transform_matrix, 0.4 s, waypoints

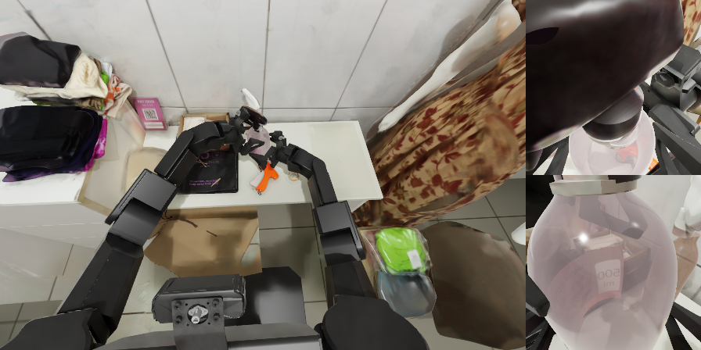R 571 -86 146, 56 80 -21, 82 -57 0, 99. L 570 -77 212, 31 -85 -43, -94 -34 0, 77. Camera 108 -59 816, 45 -5 -89, -5 -100 2
right matrix: 0.114 0.821 0.560 0.571 0.170 -0.572 0.803 -0.086 0.979 0.004 -0.205 0.146; gripper: 0.099
left matrix: 0.147 -0.940 0.307 0.570 -0.403 -0.340 -0.849 -0.077 0.903 0.001 -0.429 0.212; gripper: 0.077

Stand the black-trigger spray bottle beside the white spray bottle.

right matrix: 0.110 0.820 0.561 0.571 0.169 -0.572 0.803 -0.087 0.980 0.006 -0.201 0.146; gripper: 0.045
left matrix: 0.149 -0.940 0.306 0.569 -0.404 -0.340 -0.849 -0.077 0.903 0.003 -0.430 0.211; gripper: 0.036
